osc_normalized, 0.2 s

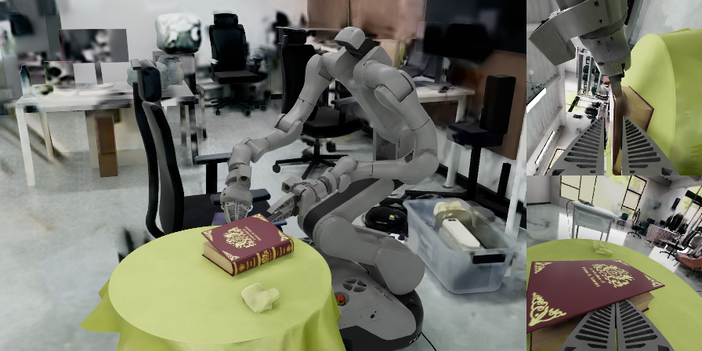R 574 333 55, 32 86 -40, 93 -21 30, 0. L 444 305 72, 89 44 -10, 1 -24 -97, 27. Camera 970 1691 748, -32 -88 -34, -94 34 0

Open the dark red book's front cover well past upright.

[0.000, 0.000, 0.000, 0.000, 0.000, 0.000, 0.99, 0.112, 0.040, 0.002, -0.010, -0.005, 0.003, 0.74]
